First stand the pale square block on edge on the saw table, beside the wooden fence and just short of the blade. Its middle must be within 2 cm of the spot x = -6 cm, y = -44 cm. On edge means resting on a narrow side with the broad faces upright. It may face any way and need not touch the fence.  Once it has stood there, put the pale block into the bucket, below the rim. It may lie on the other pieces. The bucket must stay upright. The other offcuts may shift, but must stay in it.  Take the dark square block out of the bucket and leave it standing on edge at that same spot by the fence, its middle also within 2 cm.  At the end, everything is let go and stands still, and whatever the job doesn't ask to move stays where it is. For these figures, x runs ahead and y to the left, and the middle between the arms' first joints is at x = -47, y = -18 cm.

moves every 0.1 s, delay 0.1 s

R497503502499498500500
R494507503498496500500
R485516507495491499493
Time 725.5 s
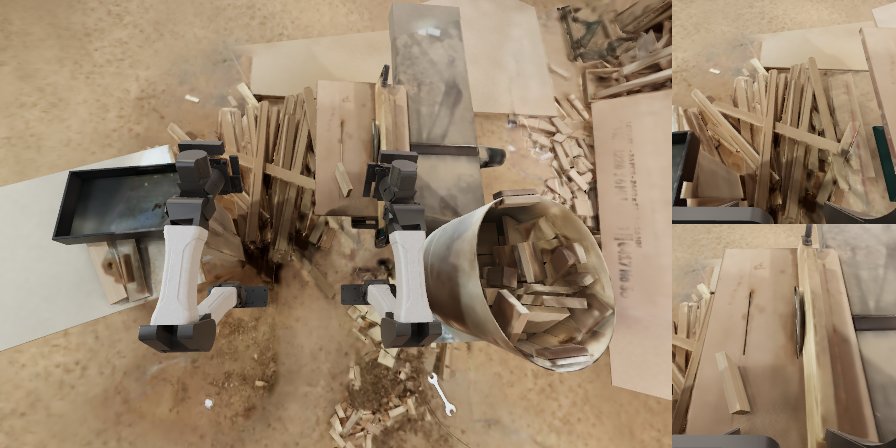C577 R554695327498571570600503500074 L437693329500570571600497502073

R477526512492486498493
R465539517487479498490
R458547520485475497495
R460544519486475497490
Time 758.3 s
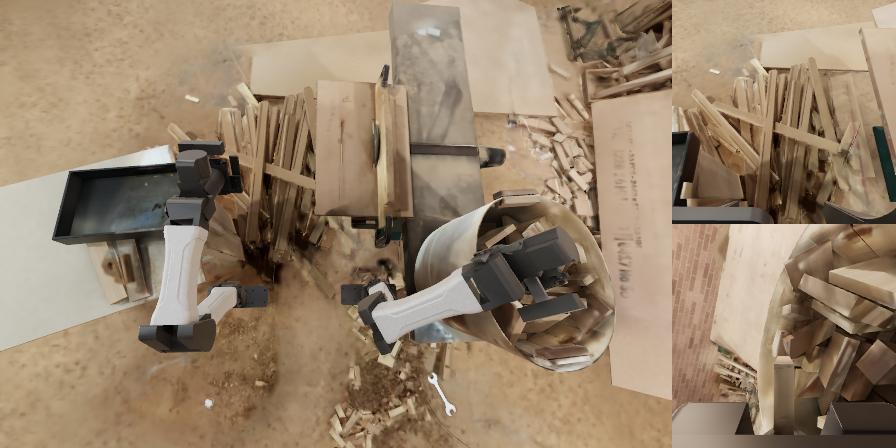C577 R621643272590542509465584459014 L437693329500570572600497502073

R458471528478457484490
R456469526479457484490
R452466525479456483490
R448469524479456483490
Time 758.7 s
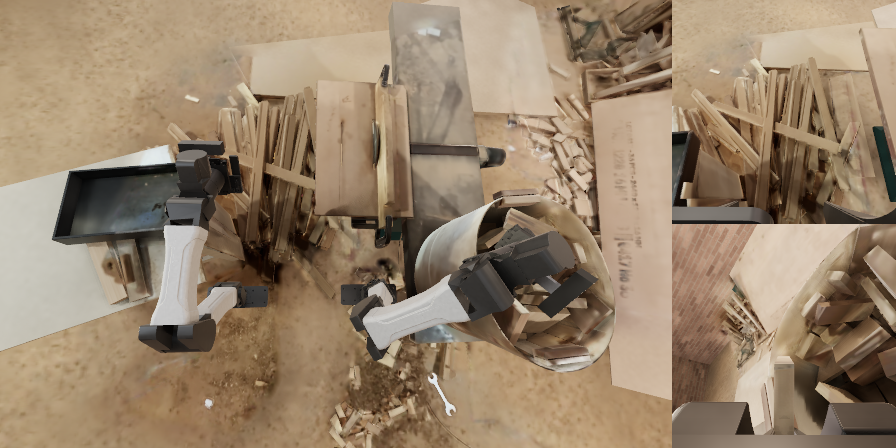C577 R612637279585538537496574433014 L437693329500570572600497502073

R448484528477456485490
R449501530475458487490
R449516535474459487490
R450523536475460486490
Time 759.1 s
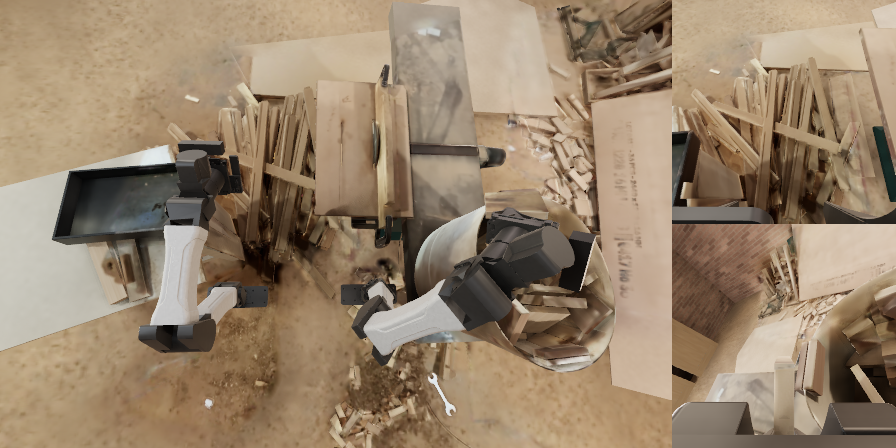C577 R598633290567538564538556427014 L437693329500570572600497502073

R452530539477462485490
R456535539478464484490
R459534540480465482490
R464526542485467480490
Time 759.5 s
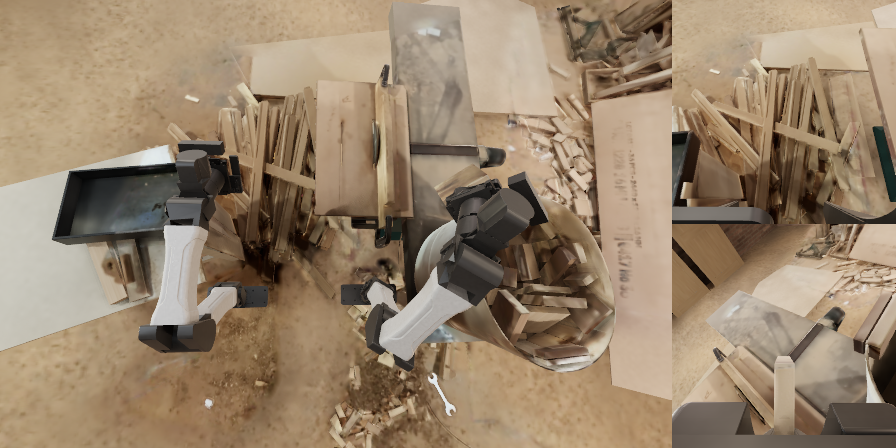C577 R581648305536554576574533442014 L437693329500570572600497502073

R468525546487468480490
R470529550487468481490
R474538549485471484490
R476545547485473487490
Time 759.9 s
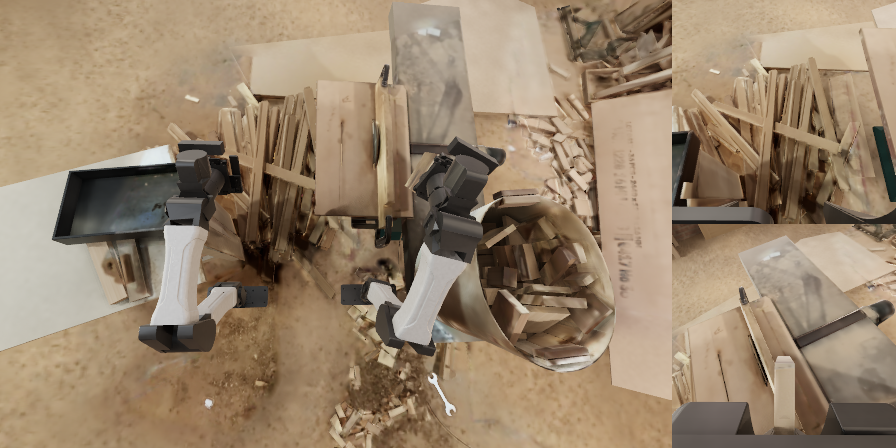C577 R570661320516566574594512469014 L437693329500570572600497502073

R480554543484477492490
R482561540483480495490
R483567539483483498490
R483570538483485500490
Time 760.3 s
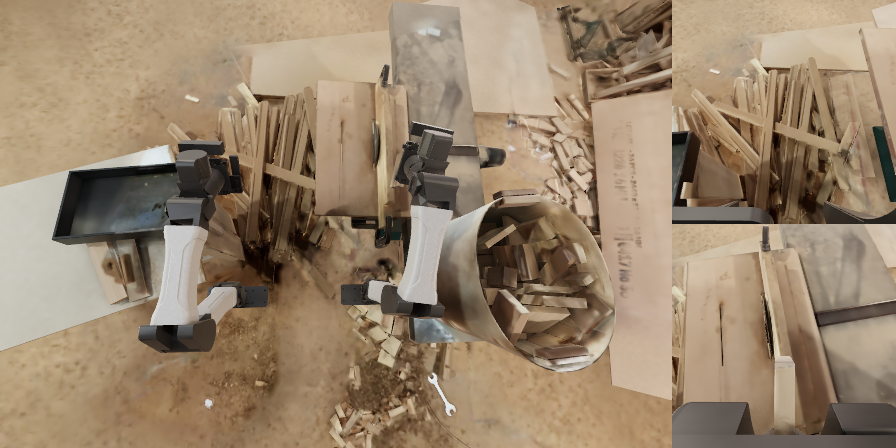C577 R565683331505582557599502487014 L437693329500570572600497502073

R486566534486487501490
R488562531489489501490
R492553524493491501490
R495546520496493501490
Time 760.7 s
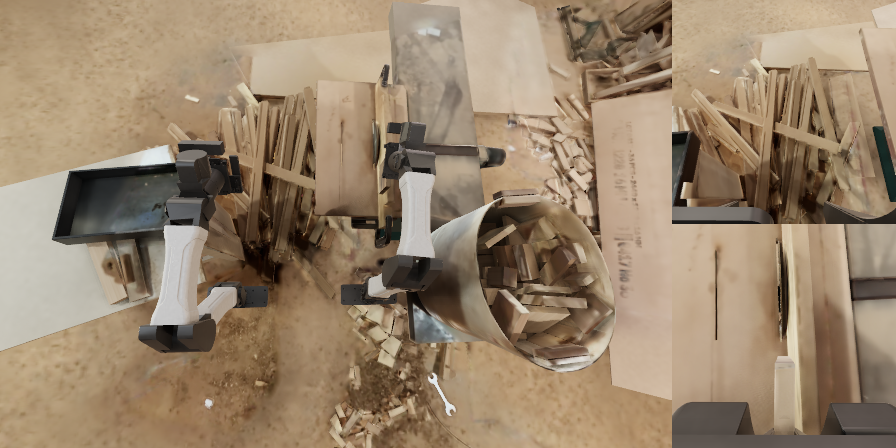C577 R562707338499592539600503496014 L437693329500570572600497502073

R497536516499495500490
R499528515501496500490
R500518514503497500490
R500511513504498500490
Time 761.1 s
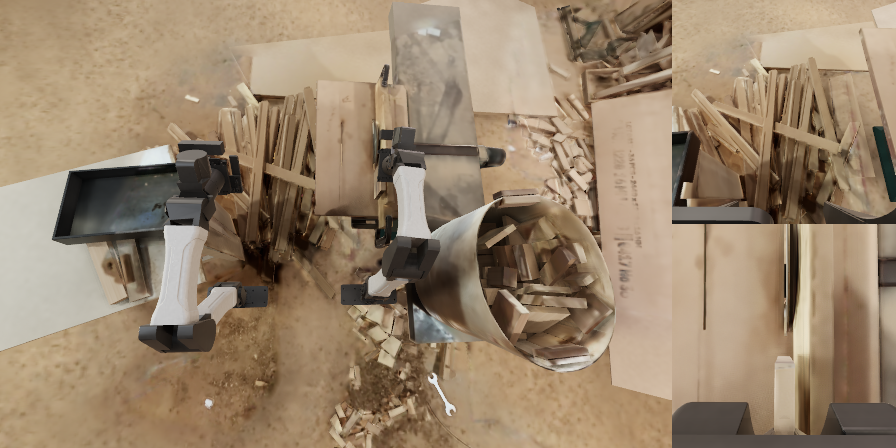C577 R562719339497594533600504499014 L437693329500570572600497502073

R498504512504498500490
R498500511504498500490
R498498510503499500490
R498499509503499500490
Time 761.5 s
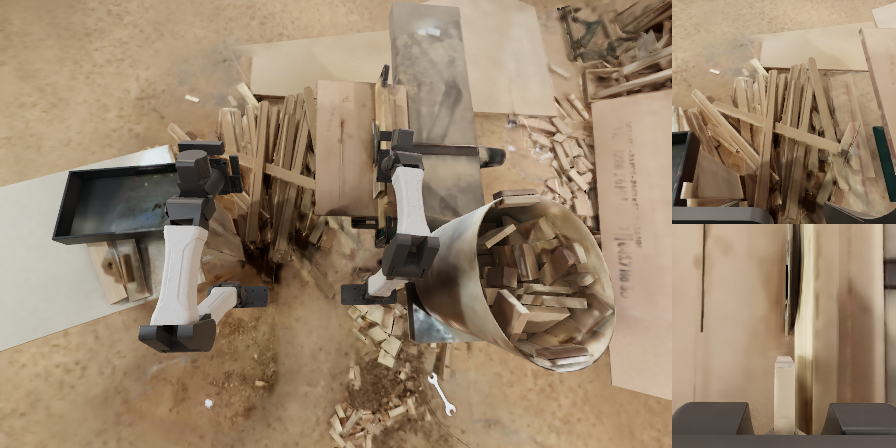C577 R562721340497594535600504500014 L437693329500570572600497502073

R498499508
R498499507
R499499506
R499499505
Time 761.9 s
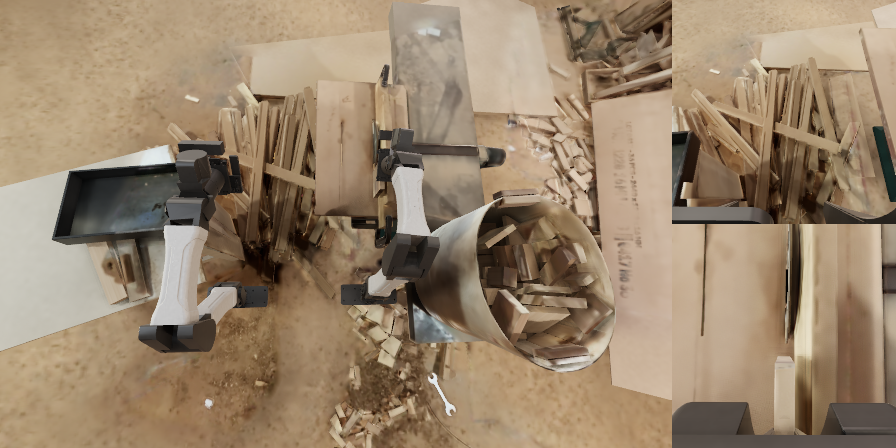C577 R562721341497593536600504500014 L437693329500570572600497502073

R500499503
R500498503
R500497502
R500496502
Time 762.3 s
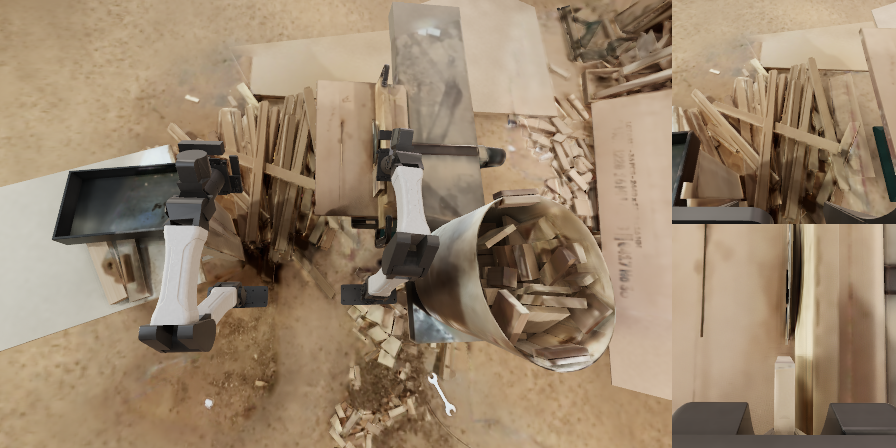C577 R562721341496593536600504500014 L437693329500570572600497502073

R500497502
R500497502
R500497502
R500497502
R500497502
R500497501
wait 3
